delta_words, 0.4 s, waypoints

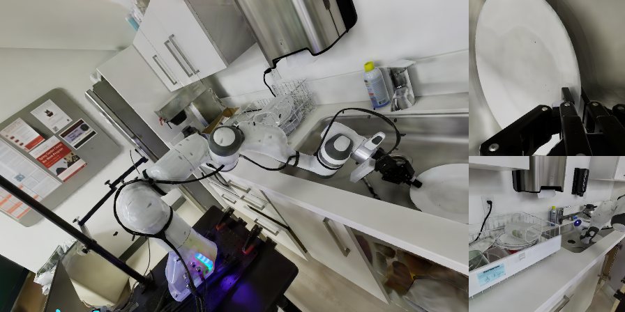R 255 736 612, 43 70 -57, -44 71 55, 10. Camera 615, -28 43 86, 84 55 0

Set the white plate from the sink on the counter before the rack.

R left 42 up 142 away 33 tipnear 11 cw 1 tipright 9 close 10
